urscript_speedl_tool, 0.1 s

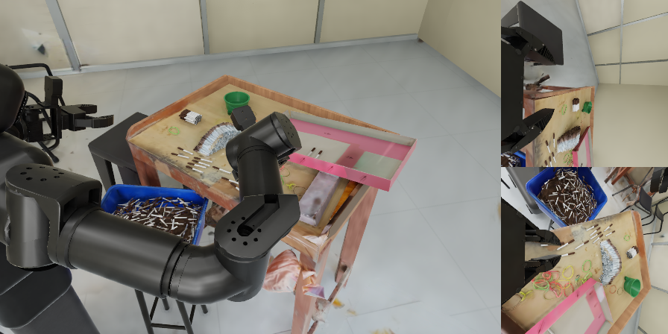R -20 642 739, -28 81 51, 86 -2 51, 22. L -458 596 985, 61 31 73, 77 -3 -64, 94. Camera 695, 0 64 77, 100 0 0

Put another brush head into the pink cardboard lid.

speedl(in_tool([-0.017, -0.024, 0.015, 0.28, -0.10, -0.35]), a=5) # right
rq_move(194) # right
speedl(in_tool([0.000, 0.000, 0.000, 0.00, 0.00, 0.00]), a=5) # left
rq_move(0) # left
